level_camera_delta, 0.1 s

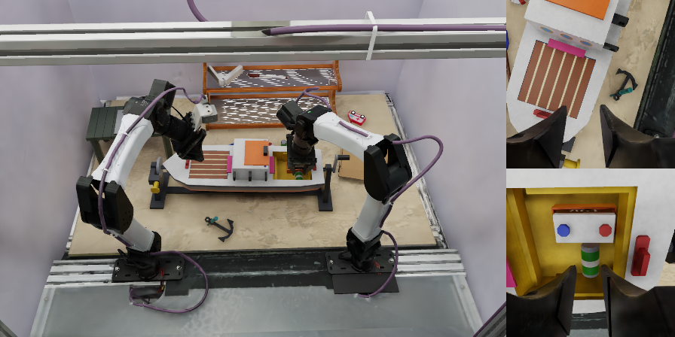R 139 1033 899, 0 94 35, 100 1 -1, 30. L -151 913 861, 68 70 22, 31 -1 -95, 36. Camera 1172, 0 75 66, 100 0 0

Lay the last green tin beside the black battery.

R503462500500499500501 L500500500500500500501
